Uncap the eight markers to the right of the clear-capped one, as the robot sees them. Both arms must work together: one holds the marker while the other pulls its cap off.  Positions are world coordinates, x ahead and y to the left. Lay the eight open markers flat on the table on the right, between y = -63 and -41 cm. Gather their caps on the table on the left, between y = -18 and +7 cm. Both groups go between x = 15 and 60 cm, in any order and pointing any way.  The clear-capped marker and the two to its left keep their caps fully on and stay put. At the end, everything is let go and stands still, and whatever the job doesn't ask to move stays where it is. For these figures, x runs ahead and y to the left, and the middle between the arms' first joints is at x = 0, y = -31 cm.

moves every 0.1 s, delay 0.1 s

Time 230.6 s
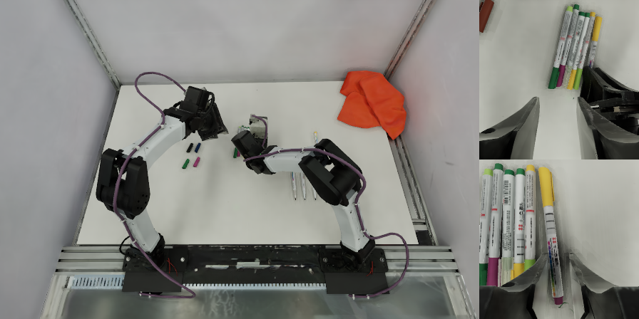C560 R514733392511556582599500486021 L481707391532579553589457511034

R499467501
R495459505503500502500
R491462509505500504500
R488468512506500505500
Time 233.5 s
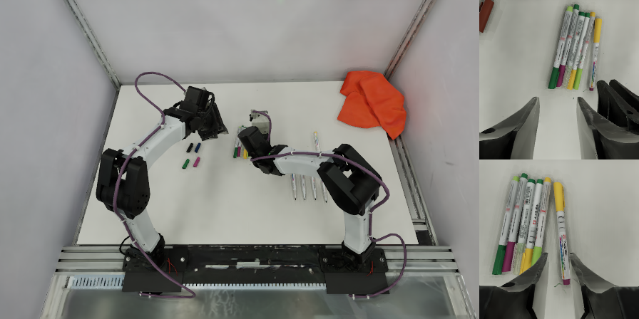C560 R514722390499554584600501501021 L481707391532579553589457511034

R503519494497493499500 L500500496
R502515495497495499500 L500500496
R503514495497496499500 L500500496
R504515494496497499500 L500500496
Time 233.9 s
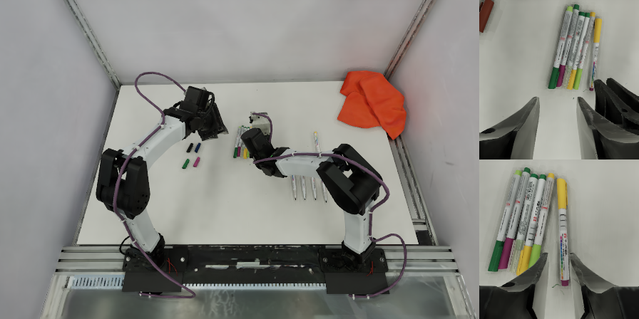C560 R514723390495553584600501505021 L481707391532579553589457511034

R504516493496497499500 L500500496
R505515494496498499500 L500500496
R503510496497499499500 L500500496
R501505499 L501499497
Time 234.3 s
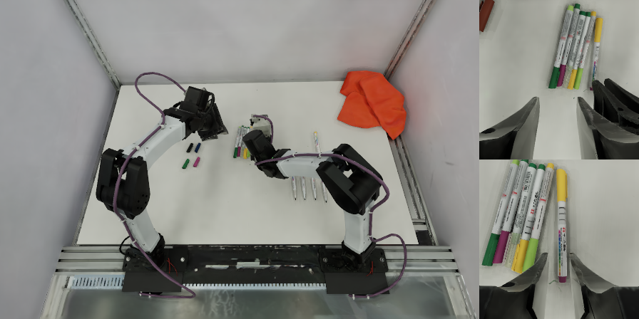C560 R515726388493556583600500508021 L480708391532579552590457511034

R500503500 L501497498
R500503500 L501495499
R501503500 L501496499
R501502500 L500497500
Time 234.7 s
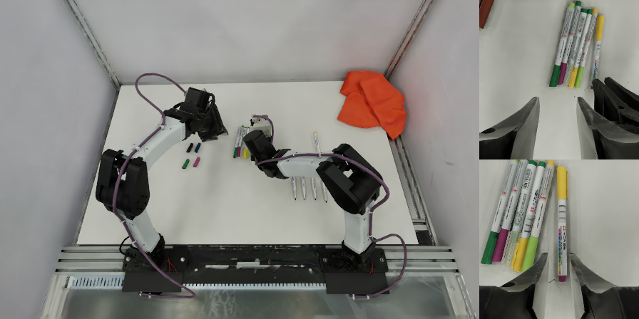C560 R514727388493556582600501508021 L481708390532579552590457511034

R501502500
R501502500
R501502500
R501502500
R501502500
R501502500
R501502500
R501502500
R501502500
R501502500
R501502500
R501502500
hold
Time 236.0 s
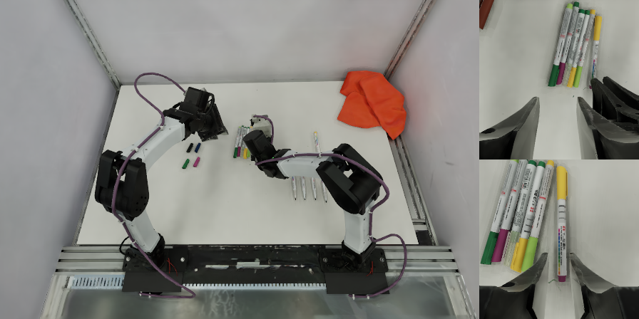C560 R515727388493556582600501508021 L481707390532579553589457511034

hold
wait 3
R501504501
R503508501
R503510501
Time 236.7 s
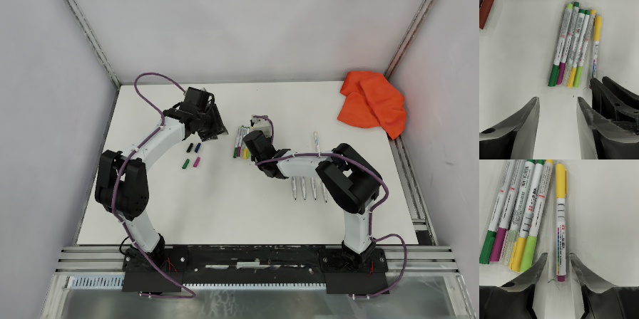C560 R515728388493557582600500508021 L481707390532579553589457511034

R502510501
R501510500
R500508499
R500507499
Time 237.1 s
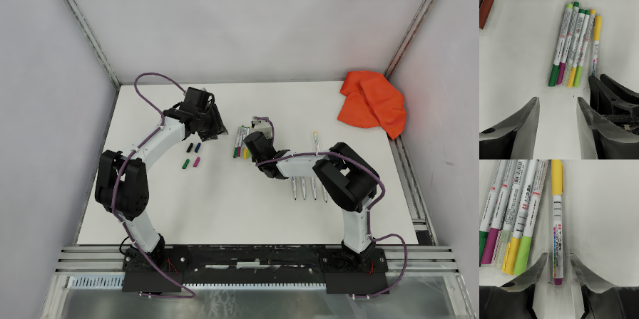C560 R516731388494557582600499507021 L481707390532579553589457511034

R499506499
R499506500
R500507499
R500505499
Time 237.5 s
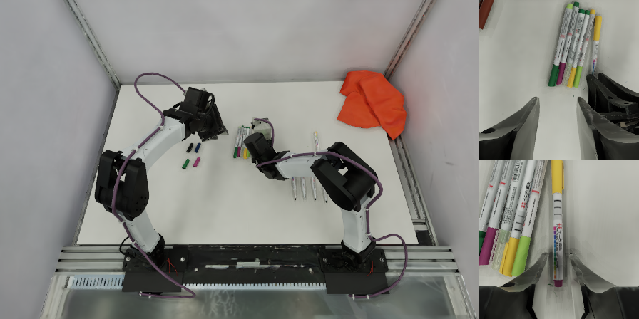C560 R516732389494557582600500507021 L481707390532579553589457511034

R500504499
hold
hold
hold
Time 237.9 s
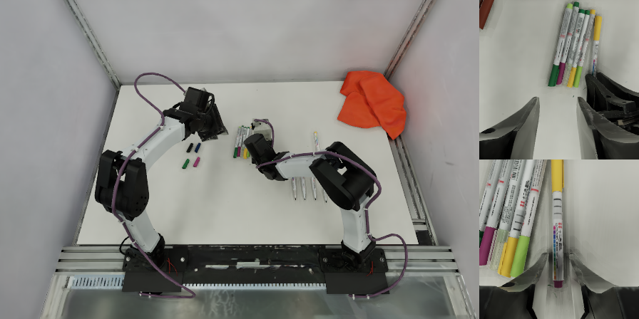C560 R516733389494557582600500507021 L481707390532579553589457511034

hold
hold
hold
hold
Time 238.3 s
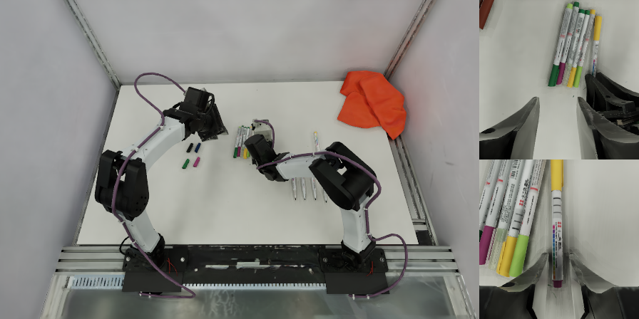C560 R516733388494557582600500507021 L481707390532579553589457511034

hold
hold
hold
hold
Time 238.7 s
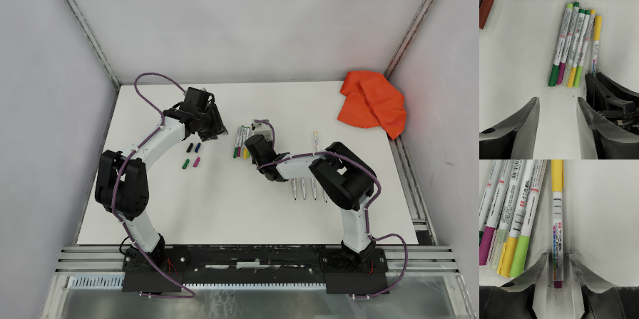C560 R516733389494556583600500508021 L481707390532579553589457511034

R500500499500500500478
R500500499500500500478
R500500499500500500487
R500500499500500500491
